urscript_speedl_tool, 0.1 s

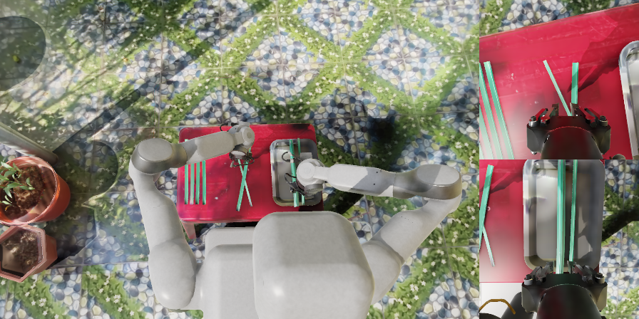R 222 1345 277, 0 100 -1, 100 0 6, 28. L -9 1396 417, 0 100 0, 99 0 -15, 24. Camera 1433, -1 96 29, 100 1 0

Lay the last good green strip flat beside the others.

speedl(in_tool([0.000, 0.000, 0.000, 0.00, 0.00, 0.00]), a=5) # right
rq_move(173) # right
speedl(in_tool([0.000, 0.055, 0.005, -0.01, 0.00, 0.08]), a=5) # left
rq_move(184) # left
